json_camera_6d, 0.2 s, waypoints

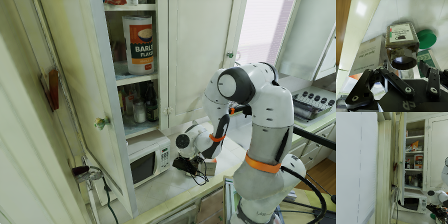R 154 303 1096, 26 49 83, -87 -25 42, 72. Camera 940, 0 -86 -51
{"arm": {"position": [0.154, 0.303, 1.096], "rotation": [-0.415, 0.834, -0.365, -0.873, -0.252, 0.418], "gripper": 0.072}}

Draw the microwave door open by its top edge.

{"arm": {"position": [0.154, 0.301, 1.094], "rotation": [-0.413, 0.833, -0.367, -0.873, -0.247, 0.421], "gripper": 0.071}}
